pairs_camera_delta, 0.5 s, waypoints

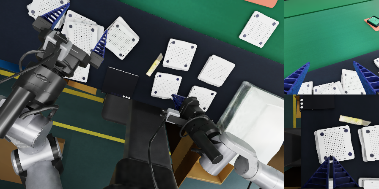R 128 9 793, -42 -55 72, 33 -83 -45, 10. L -136 -183 493, 47 -85 23, 81 52 28, 103. Camera 751, 1 47 -88

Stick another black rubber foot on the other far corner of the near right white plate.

R: position x=+97 y=-18 z=+6 rotation rx=+0.4 ry=-0.1 rz=+0.6 grip=-10
